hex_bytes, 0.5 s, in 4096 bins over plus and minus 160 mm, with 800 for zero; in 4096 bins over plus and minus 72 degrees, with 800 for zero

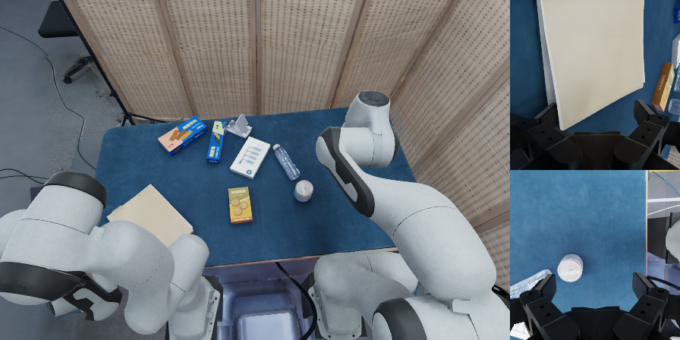R 273 819 461, 0 100 -4, 1 -4 -100, 85. L -381 1074 244, 54 66 52, 47 -75 47, 85. Camera 1112, 0 87 50, 100 0 0

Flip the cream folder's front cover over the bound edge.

800800800800800800002AD58B37BD6E67F276D001
